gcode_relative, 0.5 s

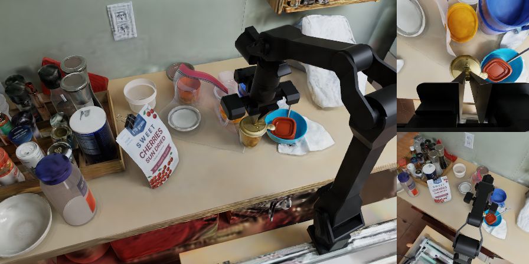R 307 62 95, 8 2 -100, 8 -100 -1, 5. Camera -194 347 712, 62 -16 -77, -25 -97 0

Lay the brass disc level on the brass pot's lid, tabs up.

G91 G1 X0.2 Y-0.4 Z1.2 A-0.2 B0.0 C0.0 S45.3
